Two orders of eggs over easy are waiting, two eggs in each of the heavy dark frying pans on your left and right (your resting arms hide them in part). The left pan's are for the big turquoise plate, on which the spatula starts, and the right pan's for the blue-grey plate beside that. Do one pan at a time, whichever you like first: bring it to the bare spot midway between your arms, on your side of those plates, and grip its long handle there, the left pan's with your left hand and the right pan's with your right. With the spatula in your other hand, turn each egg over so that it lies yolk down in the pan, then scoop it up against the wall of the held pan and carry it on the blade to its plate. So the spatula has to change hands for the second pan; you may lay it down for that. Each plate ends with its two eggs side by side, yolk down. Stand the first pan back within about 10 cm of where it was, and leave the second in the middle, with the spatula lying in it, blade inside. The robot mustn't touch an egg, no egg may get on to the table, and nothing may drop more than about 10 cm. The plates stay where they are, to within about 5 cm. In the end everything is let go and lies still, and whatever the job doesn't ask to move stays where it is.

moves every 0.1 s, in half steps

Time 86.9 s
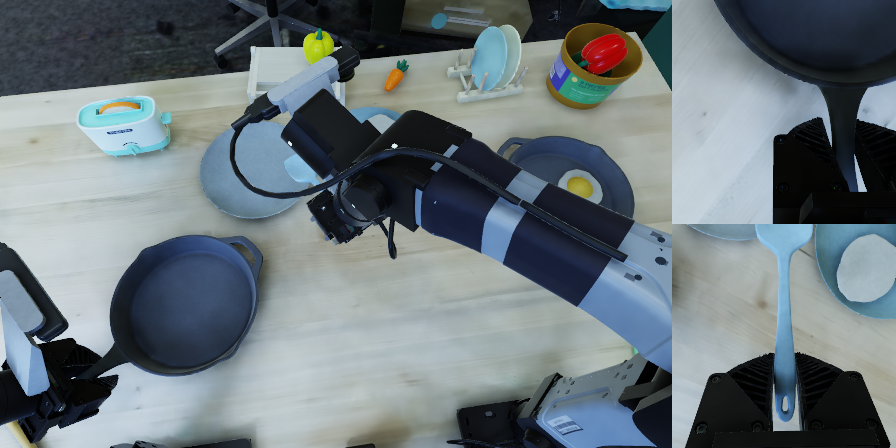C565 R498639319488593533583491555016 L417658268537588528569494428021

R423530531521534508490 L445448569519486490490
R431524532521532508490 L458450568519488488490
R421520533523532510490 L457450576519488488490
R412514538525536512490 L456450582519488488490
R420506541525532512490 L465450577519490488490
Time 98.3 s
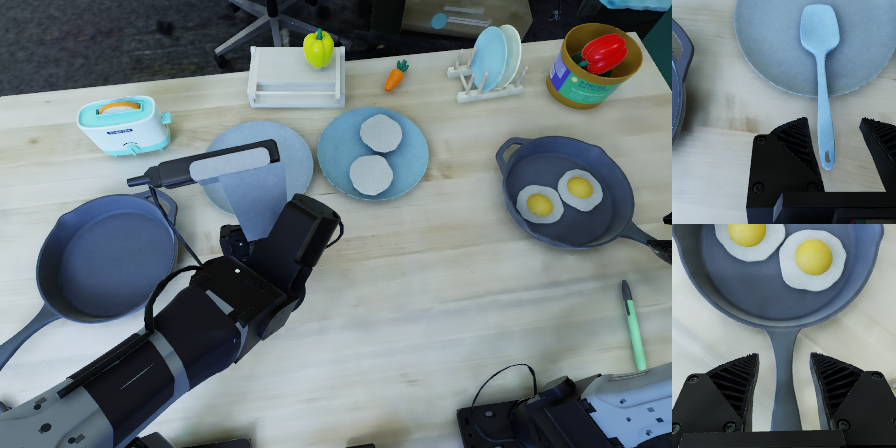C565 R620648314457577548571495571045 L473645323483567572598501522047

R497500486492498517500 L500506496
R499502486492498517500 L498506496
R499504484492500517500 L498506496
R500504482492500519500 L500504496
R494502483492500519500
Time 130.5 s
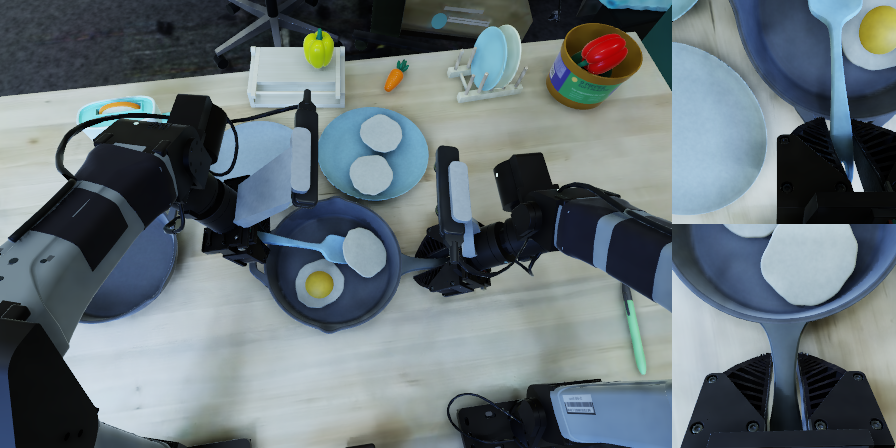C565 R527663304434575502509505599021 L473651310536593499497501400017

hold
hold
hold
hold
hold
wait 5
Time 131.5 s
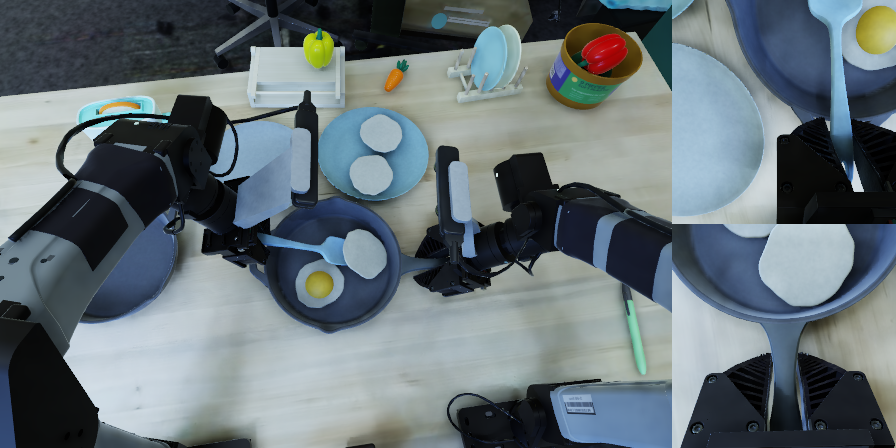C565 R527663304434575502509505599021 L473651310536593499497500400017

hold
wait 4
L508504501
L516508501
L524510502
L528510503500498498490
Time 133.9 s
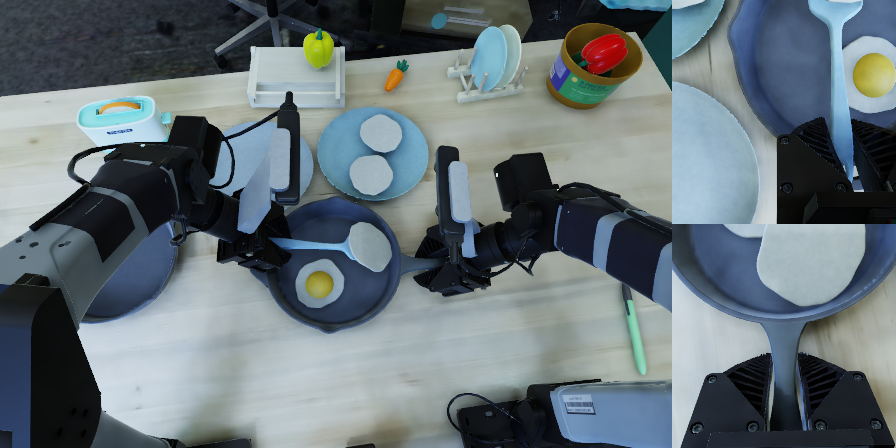C565 R527663304434575502509505599021 L481654310559581498499498400017

L500486500506504456490
L506490497507504467490
L511496493506506476490
L515500491505506484490
L513500493503504488490
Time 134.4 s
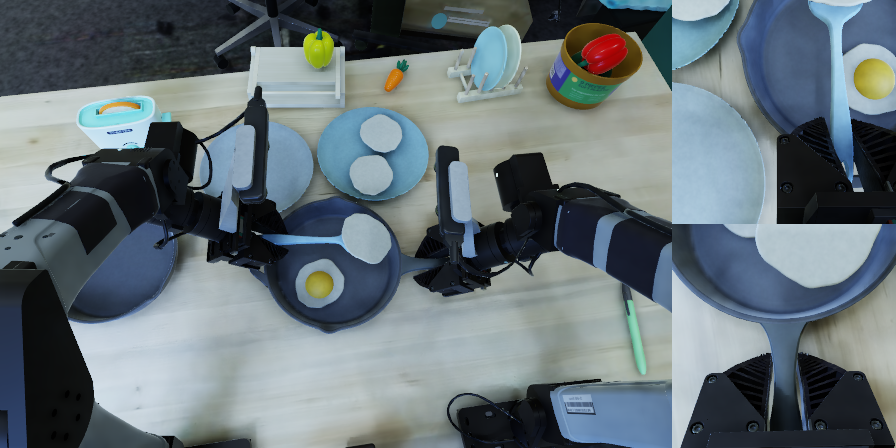C565 R527663304434575502509505599021 L480652311569572499498500400017

L511504493503502492490
L509504493501502492490
L507504495501502494490
L504500498
hold
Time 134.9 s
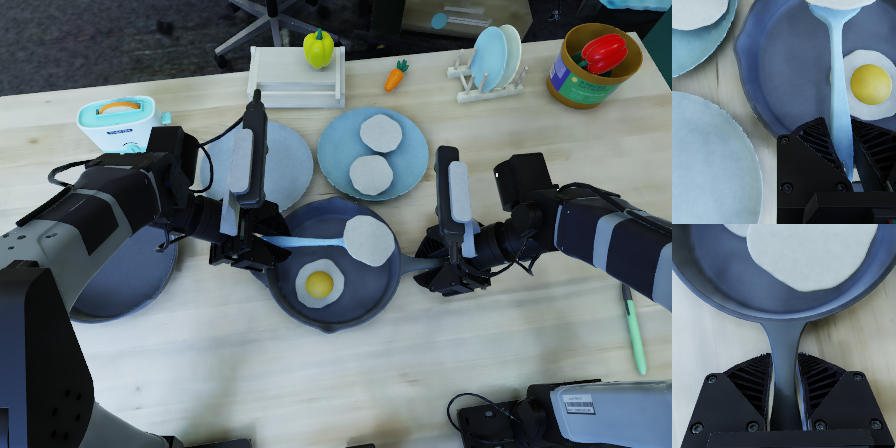C565 R527663304434575502509505599021 L481652310572570499497501400017

hold
hold
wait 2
L472490503498488504490
L443476507497476508490
L447476507497476506490
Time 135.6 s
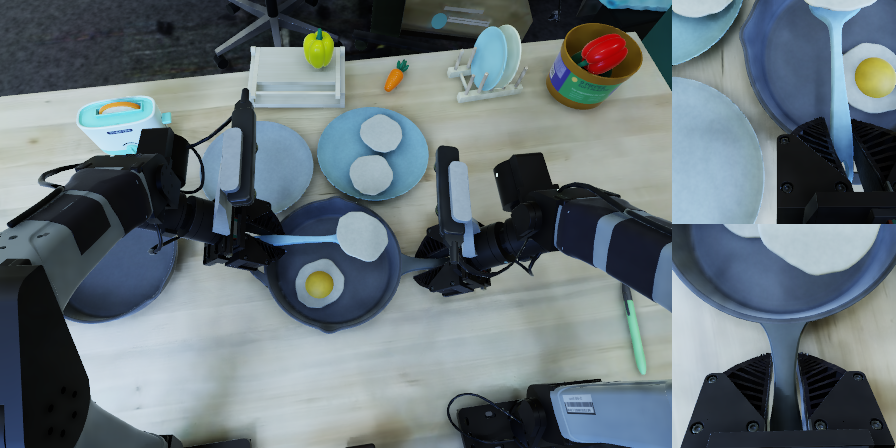C565 R527663304434575502509505599021 L477652311572569502503501400017

L439464504497472510490
L438454500495470514490
L426450499493464515490
L414452500488460517490
L411458502488458519490
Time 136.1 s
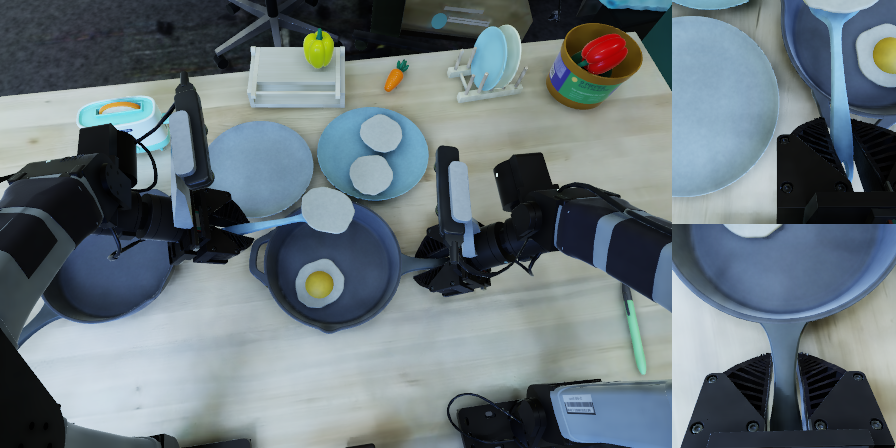C565 R527663304434575502509505599021 L465646314568571515522499403017

L413460504488456521490
L413460510490456523490
L412460514492454523490
L412464518492452525490
L412468520490450525490
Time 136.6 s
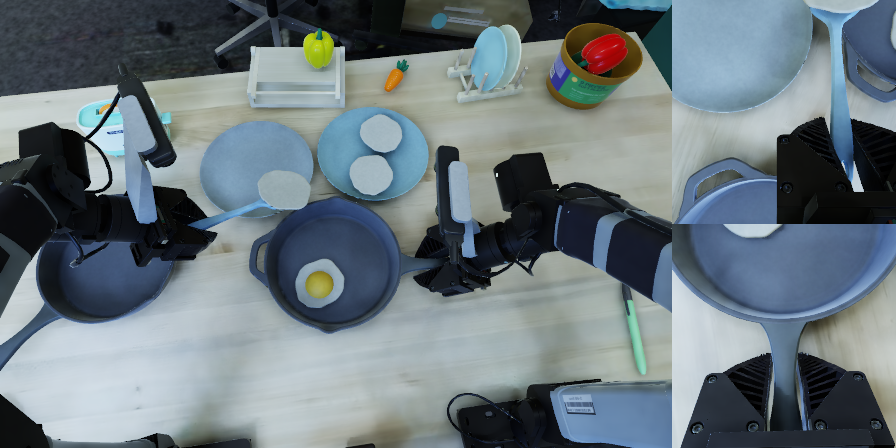C565 R527663304434575502509506599021 L452644316558578526547495412017

L413468524492450525490
L413464530494450526490
L412464534495448528490
L412460538497448530490
L431462532500460526490
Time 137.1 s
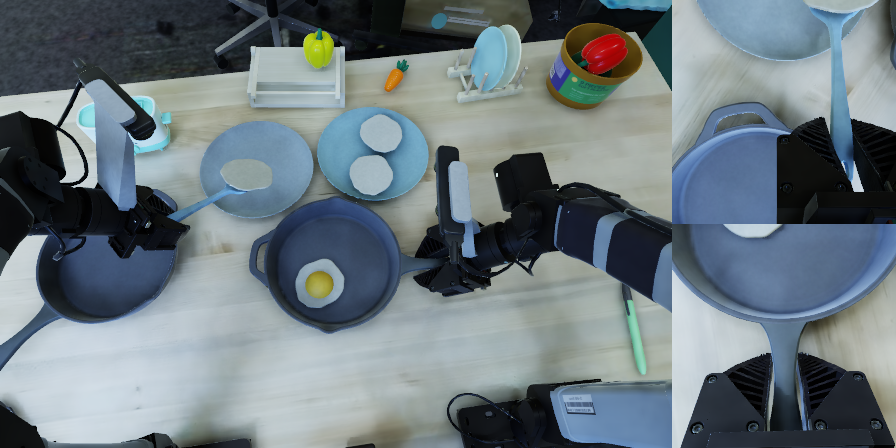C565 R527663304434575502509506599021 L442643320543585531568491427017

L433464534502462526490
L432466538502464526490
L439468534504470524490
L449478533500476524490
L459492526496482526490
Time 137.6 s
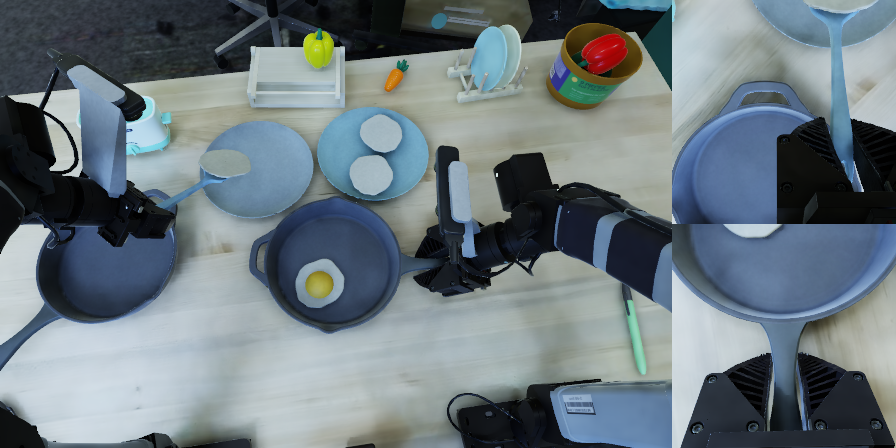C565 R527663304434575502509506599021 L436642323533588533578494438017

L466502525492488525490
L472504520492490525490
L474502518492492523490
L475500514492492523490
L475498514492492523490
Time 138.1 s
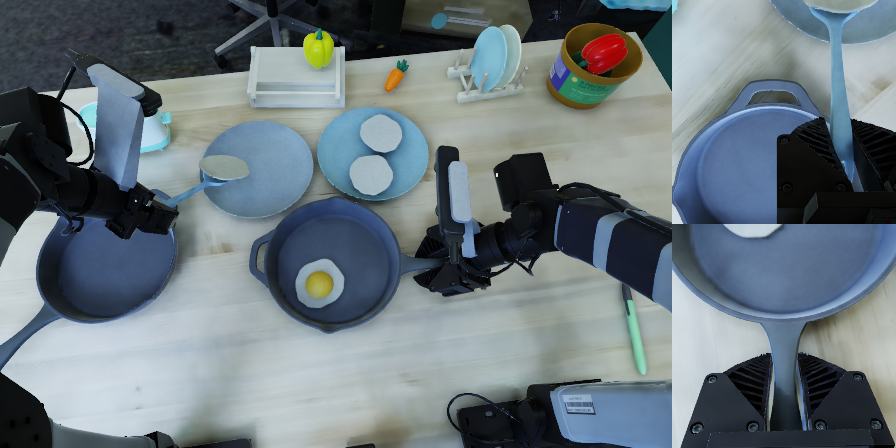C565 R527663304434575502509506599021 L435646325527592527579495439017

L475500514490492523490
L477494510494494522490
L475490510496494520490
L475484508498494518490
L475482508501494516490
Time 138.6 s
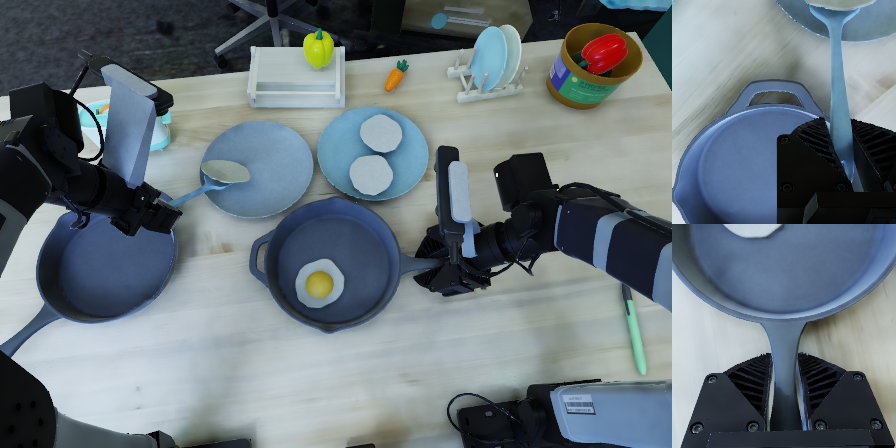C565 R527663304434575502509506599021 L435648325524594524580495440017

L477482508501494514490
L477484508501494514490
L479486508501494514490
L484490504501496510490
L490496499499498506490
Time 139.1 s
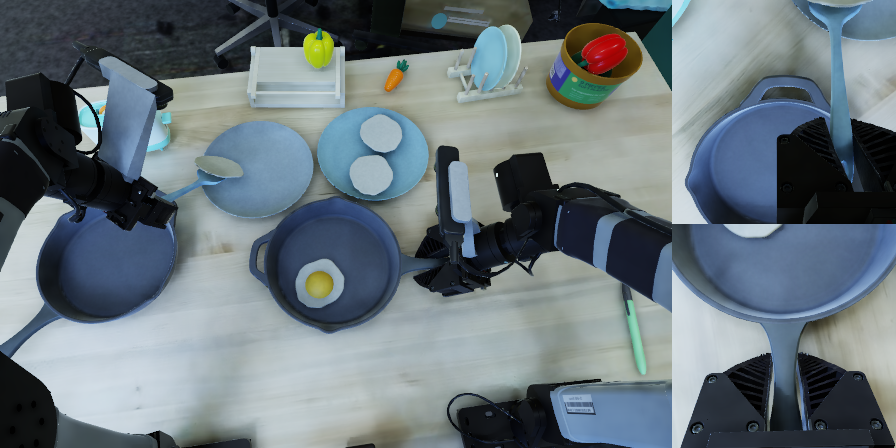C565 R527663304434575502509506599021 L433646326519595524581499441017

L494498499
L496496500
L498496502
hold
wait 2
L507482511489500509490
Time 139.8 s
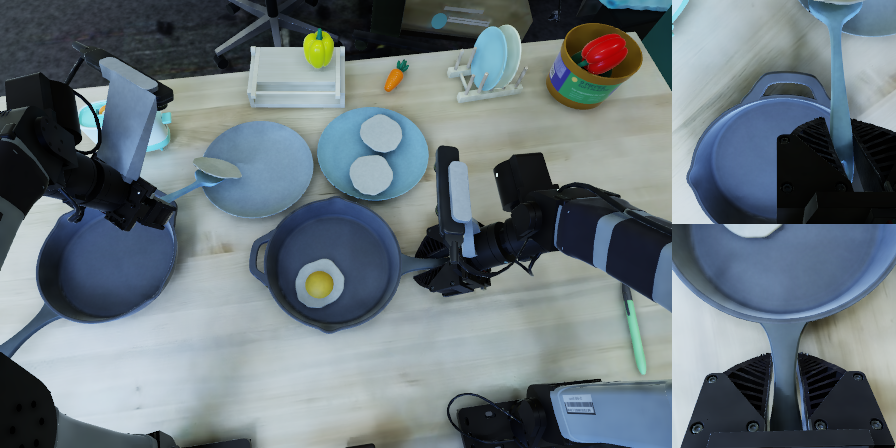C565 R527663304434575502509506599021 L432646326517596523581500442017

L512466517476500516490
L518460526466500523490
L521472514455498526490
L517488494445494527490
L512492483441492529490
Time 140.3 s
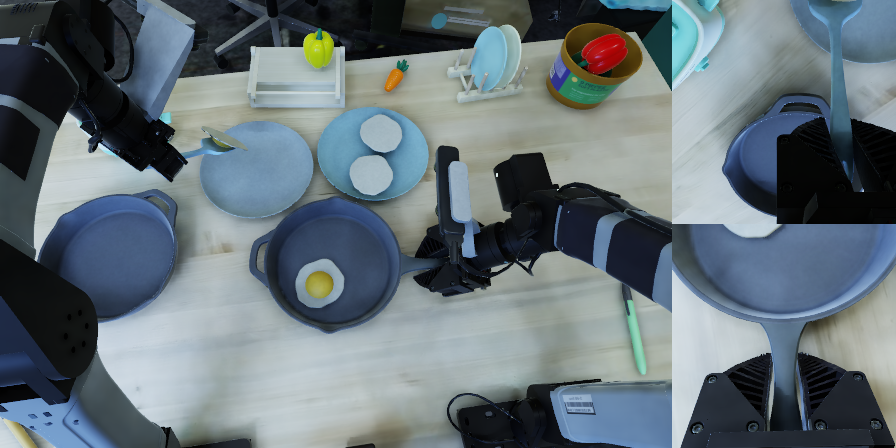C565 R527663304434575502509506599021 L437635339504599512579504439017

L499502464452492524490
L491510447462494517490
L482516432469494509490
L483514448477496506490
L478512456484498504490
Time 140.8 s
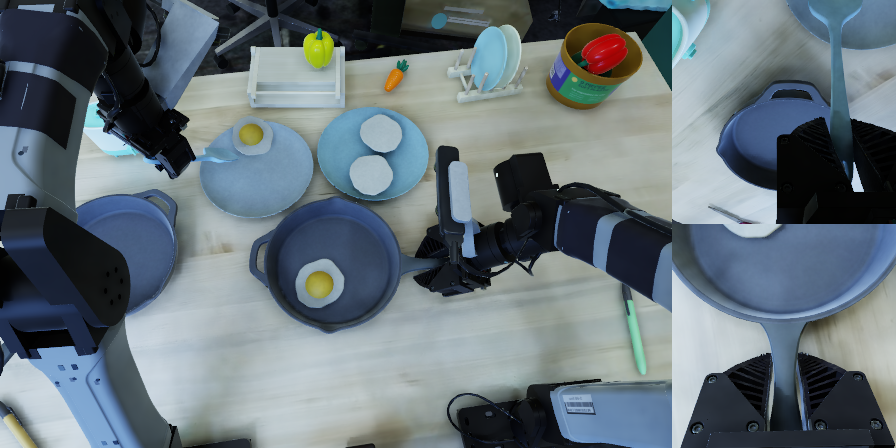C565 R527663304434575502509506599021 L439635337498600499580501440017

L474512453486498505490
L471510449487498505490
L469498449491498505490
L470486457
L471482461
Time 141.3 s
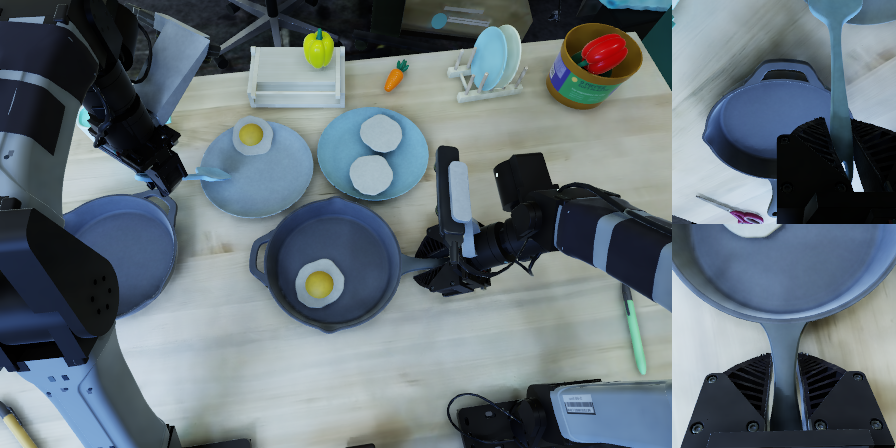C565 R527663304434575502509506599021 L435636330498600492582497442017

L468484459506504501490
L468486459510504499490
L471486467510504499490
L476484478514504497490
L483488486514504495490
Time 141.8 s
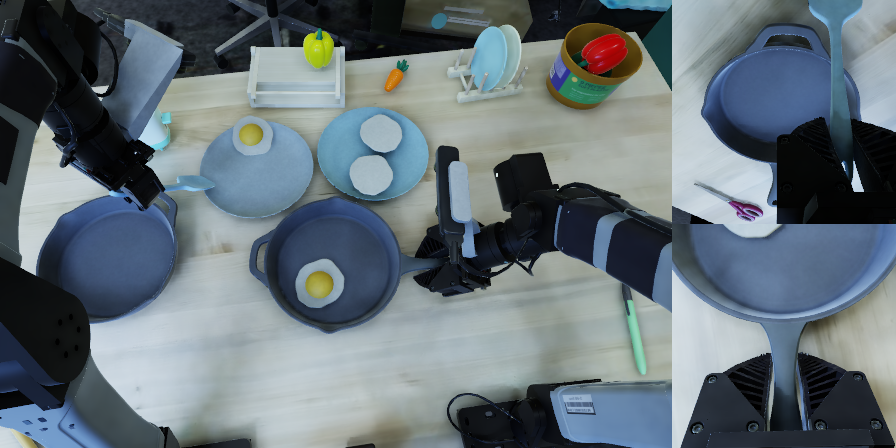C565 R527663304434575502509506599021 L430633323498600496582499443017

L488494483511504493490
L491492485511504493490
L495492487511504491490
L499492486511506491490
L499492486511506491490
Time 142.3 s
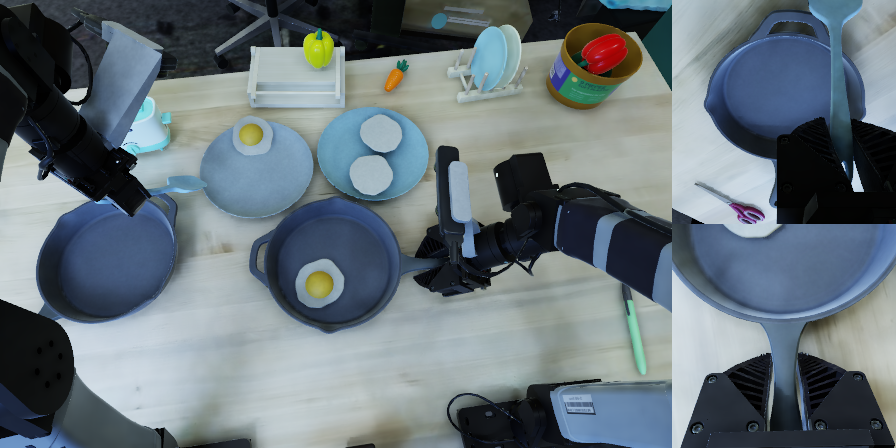C565 R527663304434575502509506599021 L427631320500600500582500443017

L501496488509504493490
L503498492507504493490
L506502497507504495490
L506504497505504494490
L506504497505504494490
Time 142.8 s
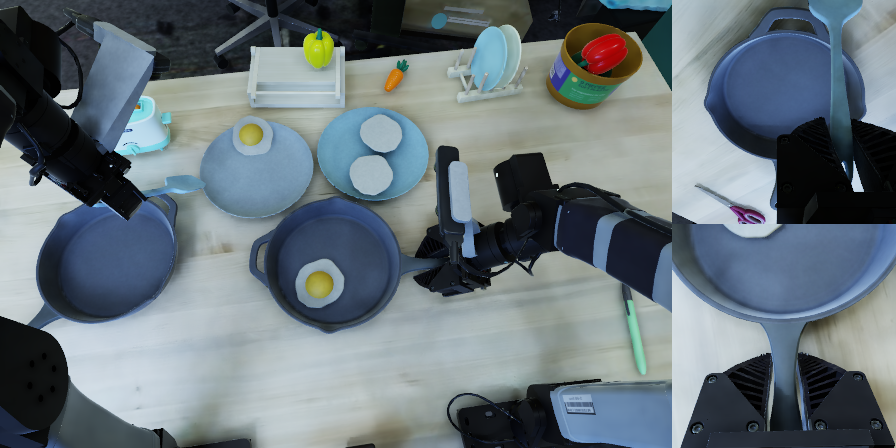C565 R527663304434575502509506599021 L427631319502600502581500442017

L506502497505504494490
L504500496
hold
hold
hold
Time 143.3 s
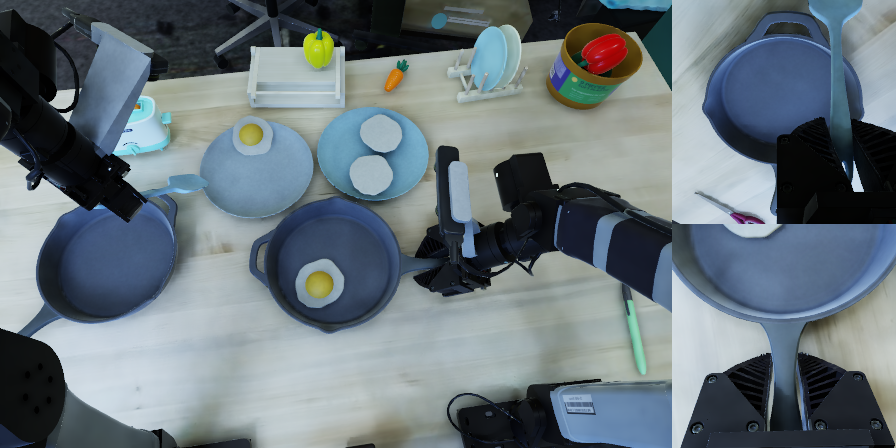C565 R527663304434575502509506599021 L427631319504600504580499441017

hold
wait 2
L523502516500490500490
L549502533502480500490
L545502534502480500490
L558502548504476500490
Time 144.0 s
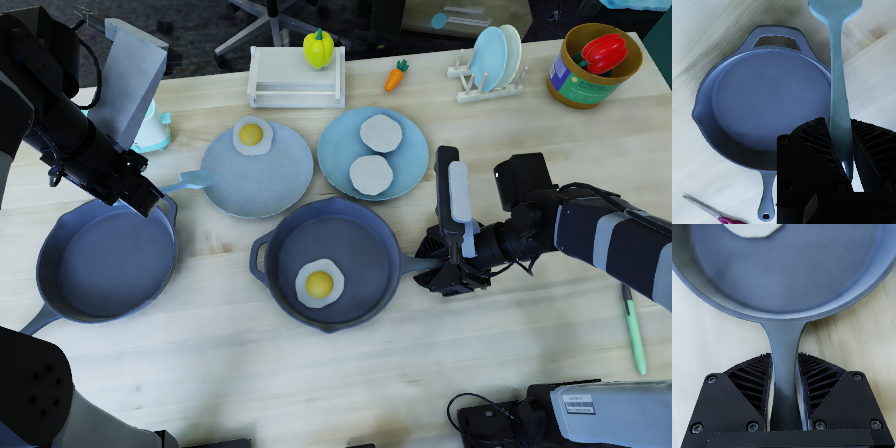C565 R527663304434575502509506599021 L433630321504600505583499444017

L557502558506470499490
L543506554504472500490
L553512559502472500490
L559514562502468500490
L547514555502472500490
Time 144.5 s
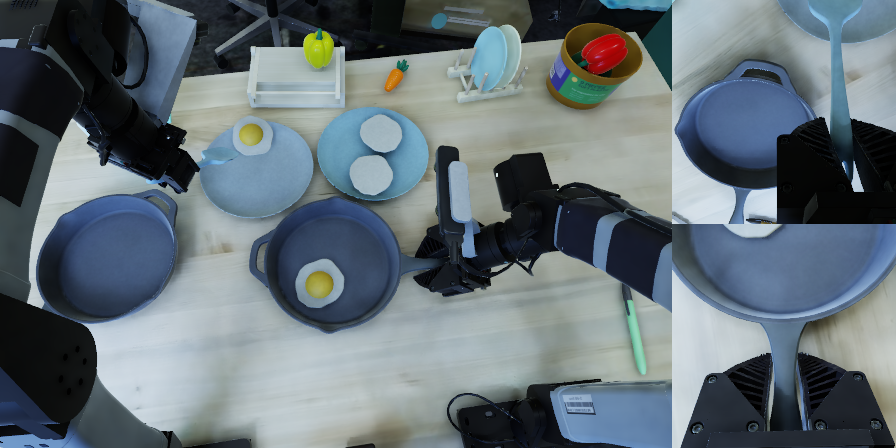C565 R527663304434575502509506599021 L444630329505599509590500456017

L549516559502470502490
L546516565502468502490
L533516557502472504490
L529522553500474504490
L521522550497474506490
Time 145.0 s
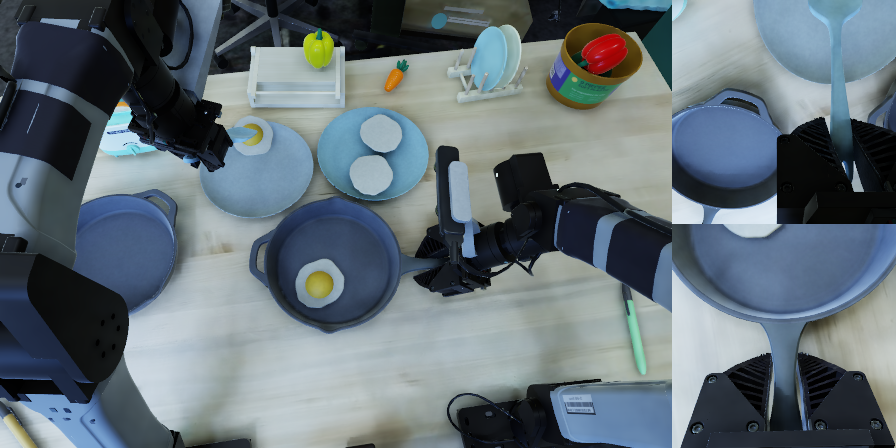C565 R527663304434575502509506599021 L453630339506599513595498468017

L519520556499474506490
L513522535495480508490
L506530519491482509490
L503532514491484509490
L500532518493486509490
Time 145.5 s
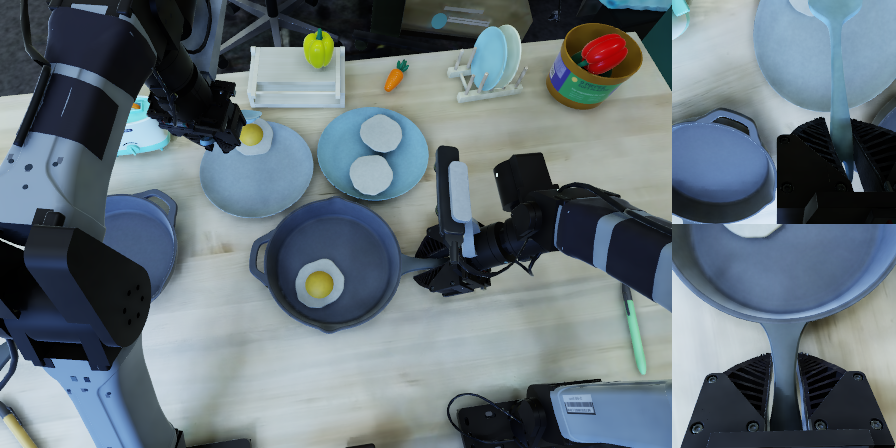C565 R527663304434575502509506599021 L457631346507598516597497477017

L501534516493488511490
L499534514493490511490
L497536510495492512490
L493538507495494510490
L493540507495496510490
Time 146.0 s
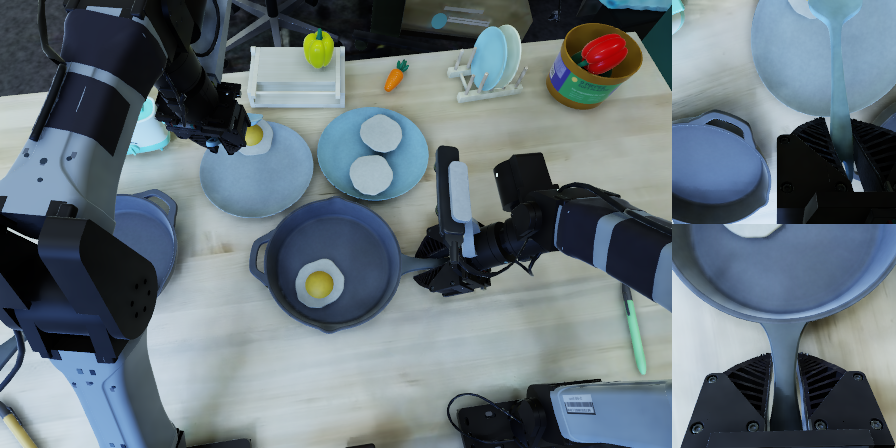C565 R527663304434575502509506599021 L458634347506599514598497480017

L493536509497496510490
L493528513499496510490
L493522513499496510490
L493520511499496510490
L493520511499496510490
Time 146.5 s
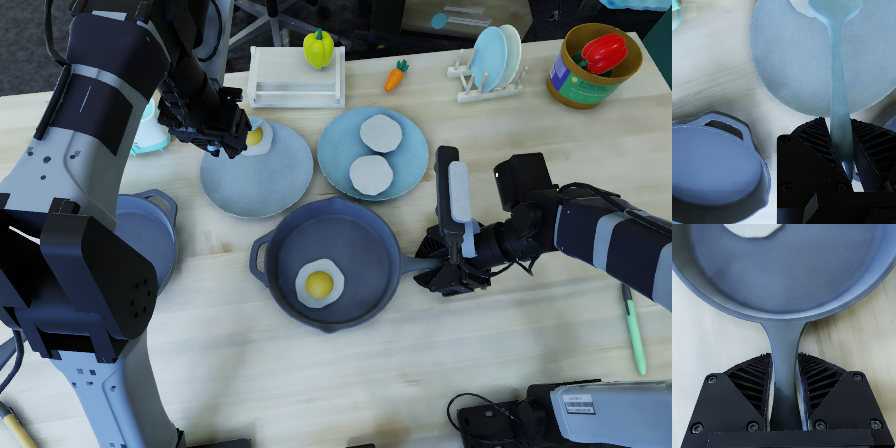C565 R527663304434575502509506599021 L458635346506599513598497480017

L493520511499496510490
L495520512499496510490
L497520510497498506490
L497514506
L498504504
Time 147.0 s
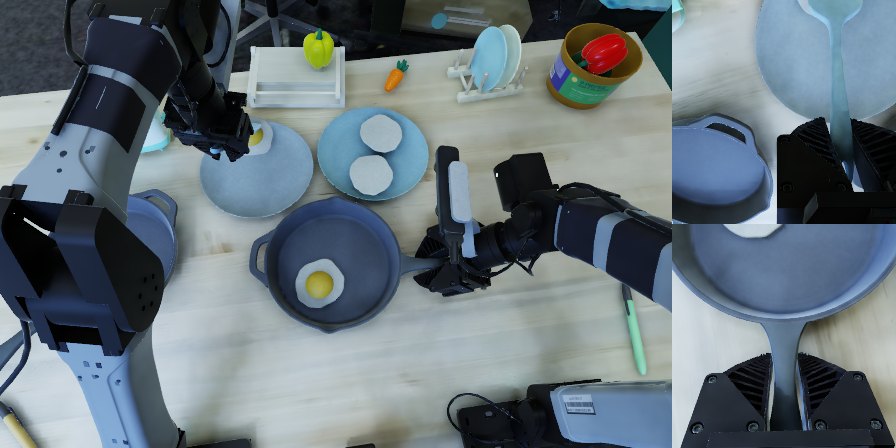C565 R527663304434575502509506599021 L457639347502599512598500481017

L498492504
L498492504
L500492504
L500494502
hold
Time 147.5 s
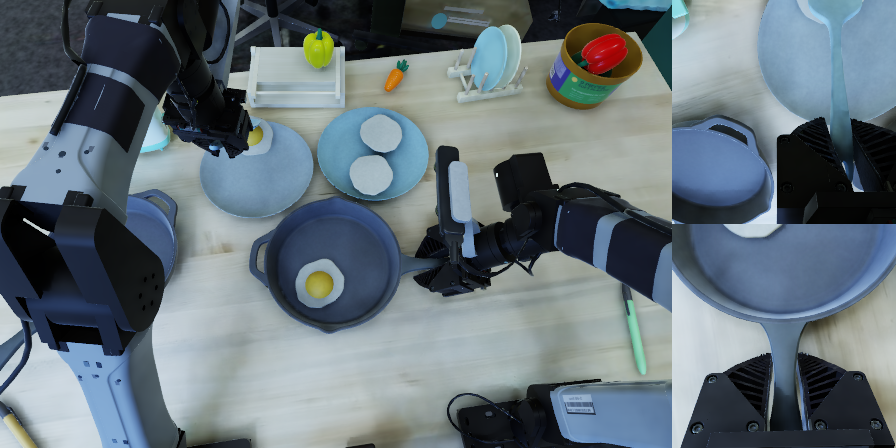C565 R527663304434575502509506599021 L457638348502599513598501482017

hold
hold
L500502496
L500500496
L500502496
L502500496
L502502496
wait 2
L503506494
L503510492
L501510484
L500510478496500500490
L500500476
L497492466
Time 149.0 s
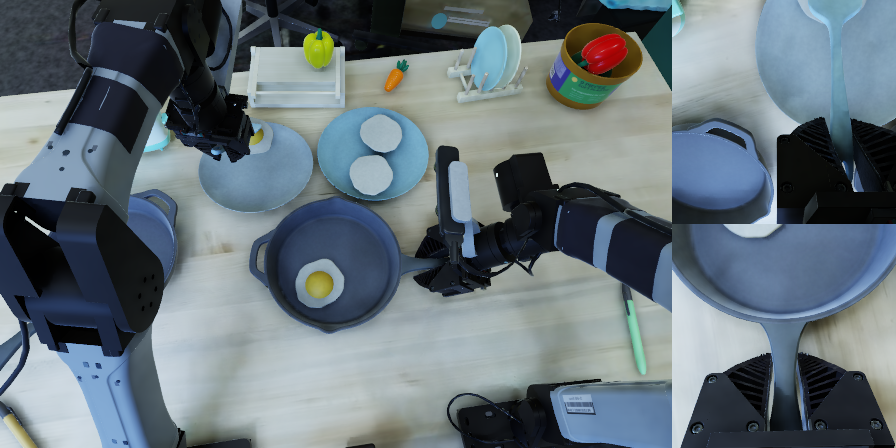C565 R527663304434575502509506599021 L457641348502599513598501482017

L496488455496500500490
L496488451
L497490449492500501490
L495490447492500501490
L496490453492500501490
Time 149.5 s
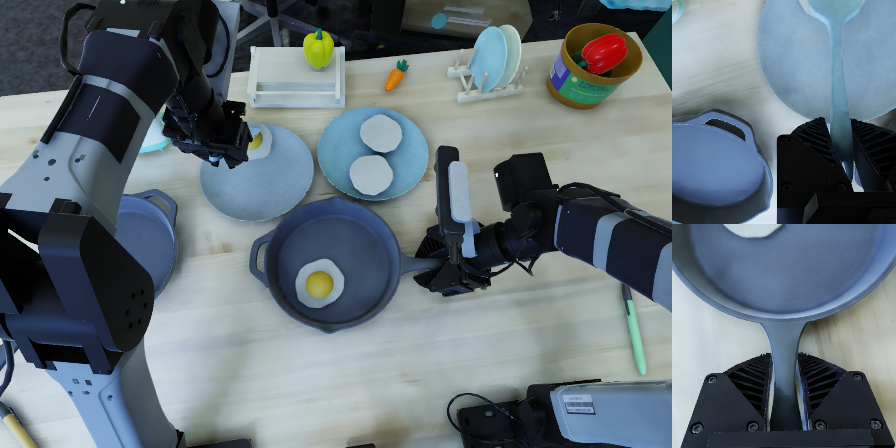C565 R527663304434575502509506599021 L457640345502599513598501482017

L494490451492500501490
L494492451492500501490
L495492449492500501490
L495492449492500501490
L494492451492500501490
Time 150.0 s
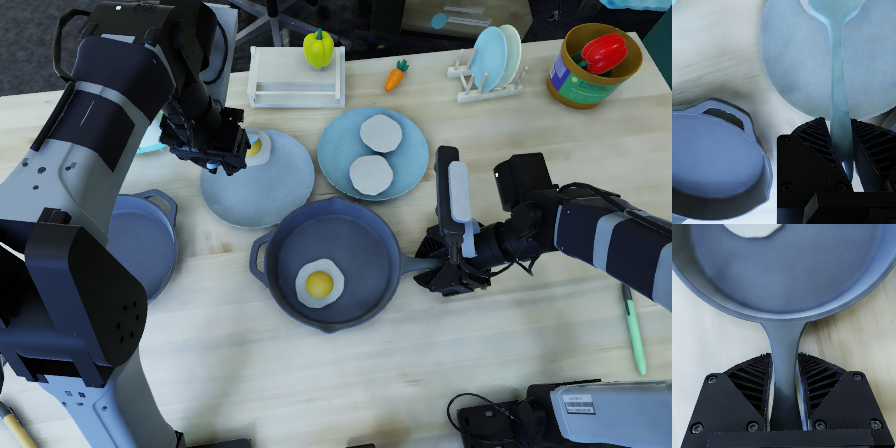C565 R527663304434575502509506599021 L456640341501599512598501482017

L494492451492500501490
L494492455492500501490
L496492461492500501490
L495492463492500501490
L495492465494500501490
L495492465494500501490
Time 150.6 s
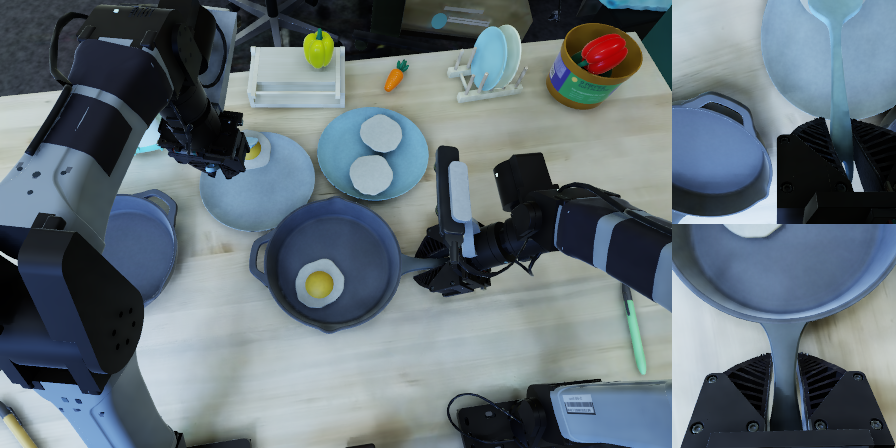C565 R527663304434575502509506599021 L456640340501599511598501482017

L495492465494500501490
L497494470494500501490
L498494478
L497498484
L499498492
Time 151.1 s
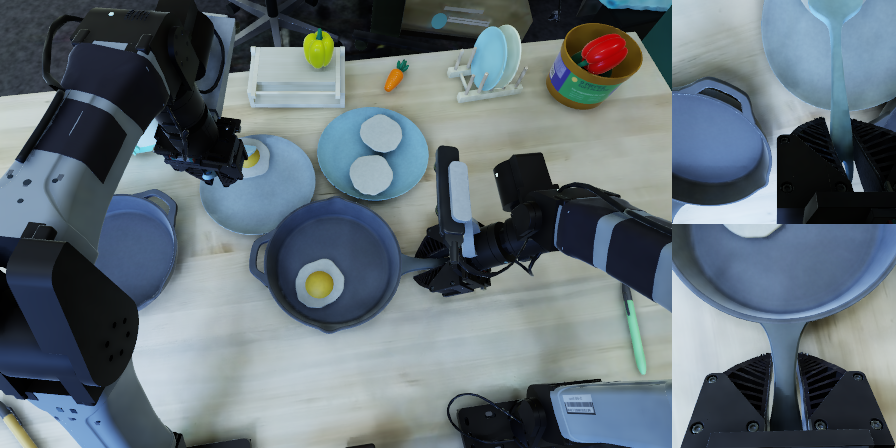C565 R527663304434575502509506599021 L456639336501600508598501482017

L500498496
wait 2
L501498506
L501498506
L501498506
L501498506
L501498506
L499498506
L500496498502500498490
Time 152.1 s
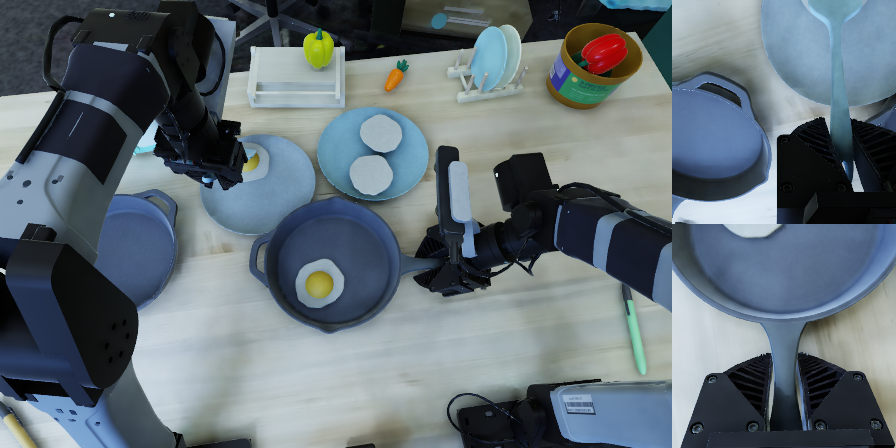C565 R527663304434575502509506599021 L455639335501600507598501482017

L499496490500498498490
L497494484
L497496484498498498490
L498496482
L496498480496500500490
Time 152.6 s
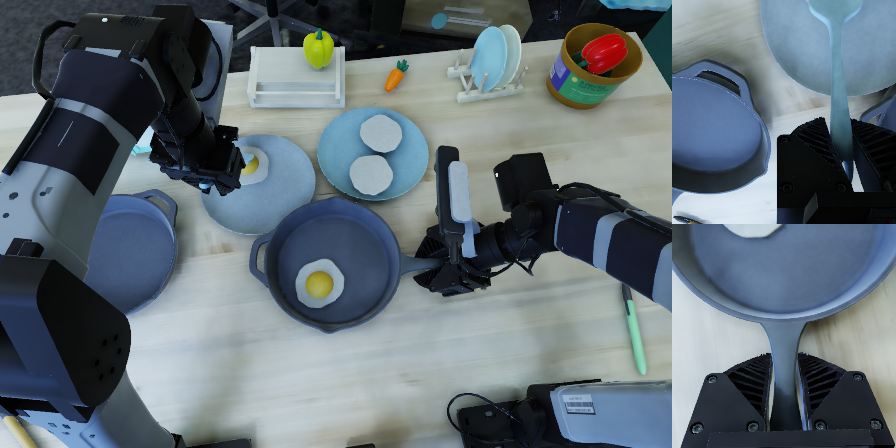C565 R527663304434575502509506599021 L455638331500600507598501482017

L496498476
L496496476
L496496474494500499490
L496496476
L496500482
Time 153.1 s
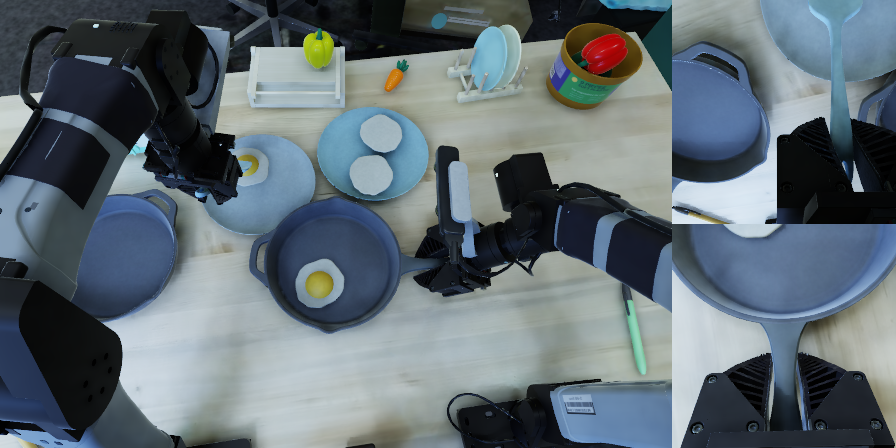C565 R527663304434575502509506599021 L455637327500600505598501482017

L496500482
L496498484496500500490
L497496484
L497502490
L499510494
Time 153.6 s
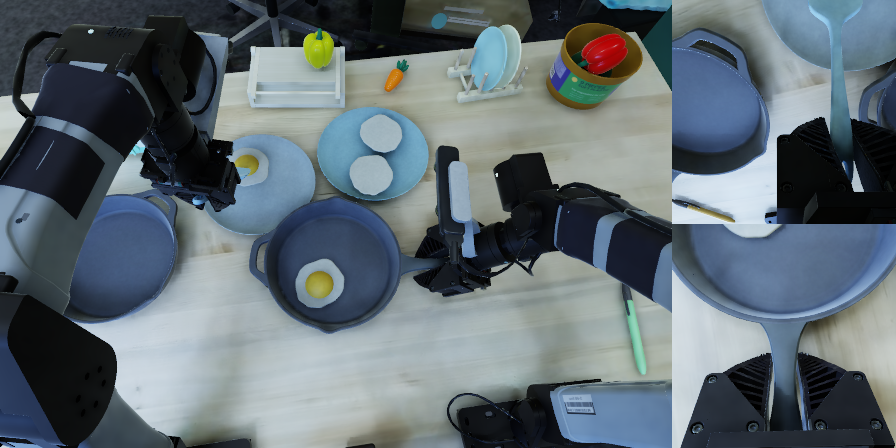C565 R527663304434575502509506599021 L454636324500600504598501482017

L498510498
L498508502
L499504506
L499502506
L499502506
L499502506
L499502506
L499502506
L500502504
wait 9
L508488499502498498490
L514476495504496498490
L515474513504496498490
L515474532506496499490
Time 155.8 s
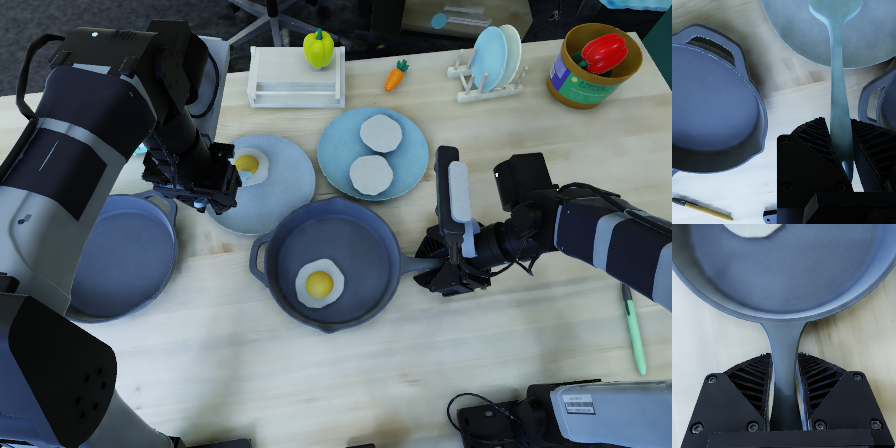C565 R527663304434575502509506599021 L455636324500600504598501483017

L515476554506496499490
L513496555
L511514537492496501490
L508520523488498501490
L506512517490498501490
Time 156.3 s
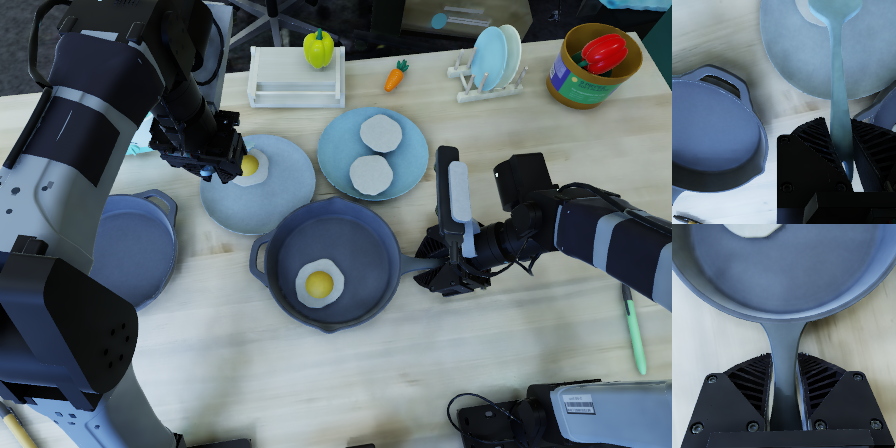C565 R527663304434575502509506599021 L456634335501600509599501483017

L506506519494498499490
L506506517494498499490
L506508505492498501490
L505514494488498501490
L501518484486498501490
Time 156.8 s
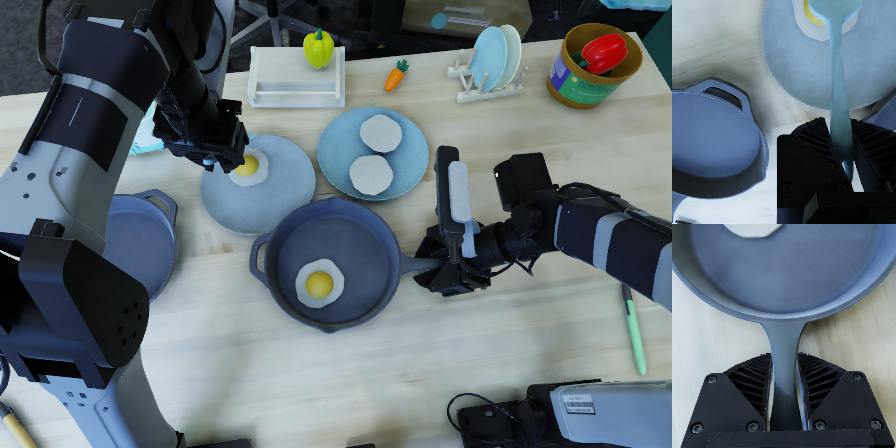C565 R527663304434575502509506599021 L457633338501600509599501483017

L502516482486498501490
L502518482486498501490
L502522480484498501490
L502522482486498501490
L503520484486498501490
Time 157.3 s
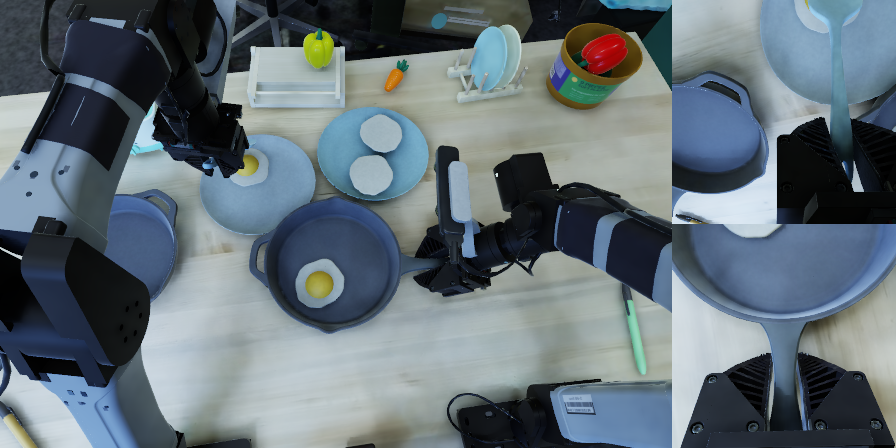C565 R527663304434575502509506599021 L457634337501600507599501483017

L503518486488498501490
L503518486488498501490
L503518488488498501490
L503518488488498501490
L503514490492498501490
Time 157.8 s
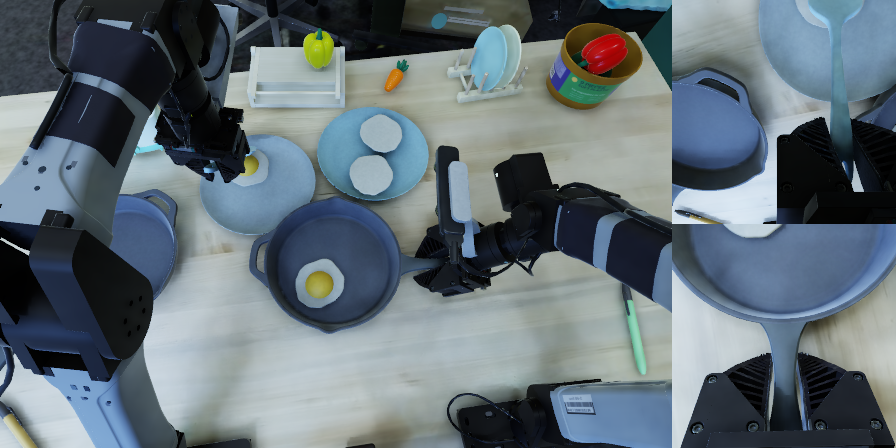C565 R527663304434575502509506599021 L457637336500600502599500483017

L503504494
L502494498
L500494500
L500494500
L500494502
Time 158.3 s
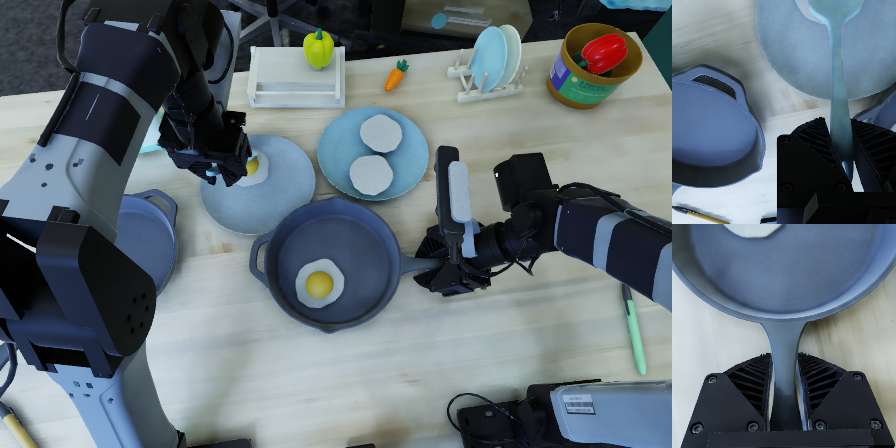C565 R527663304434575502509506599021 L457637335500600501599500484017

L500494502
L500494502
L500496502
L500496502
L500496502
L500496502
L500496500
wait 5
L499498492
L497500484500502502490
L496502476
L494504473500504504490
L494504473
L492506477
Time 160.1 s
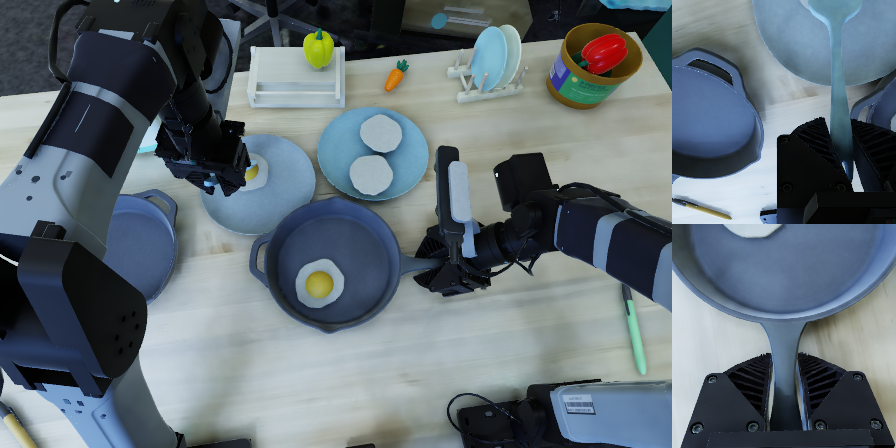C565 R527663304434575502509506599021 L457637330500600499599500483017

L492506477
L490506477
L490506475
L490506475
L490506475
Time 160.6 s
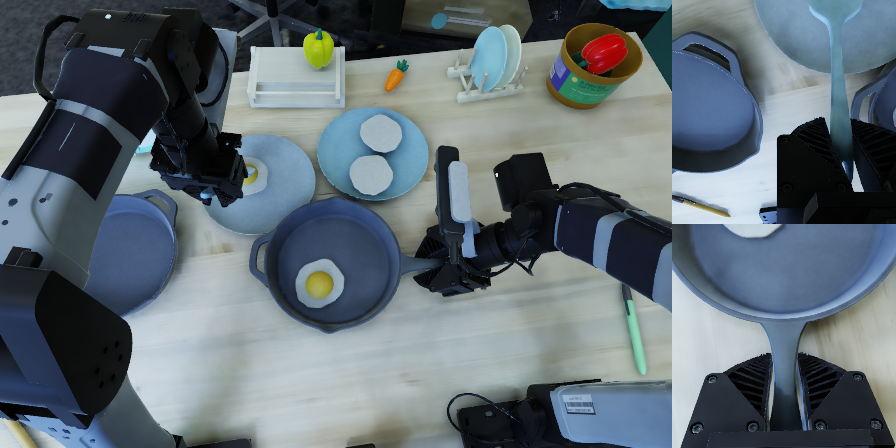C565 R527663304434575502509506599021 L456636325500600500599500483017

L490506477
L492508481
L492508483
L492508483
L492508483
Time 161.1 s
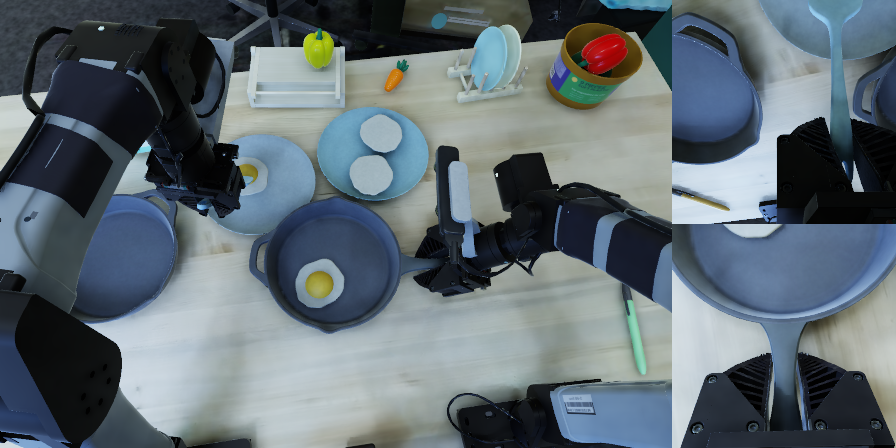C565 R527663304434575502509506599021 L456636321500600499599500483017

L493506491
L494506497
L494506501
L494508501
L494506503
L494506503
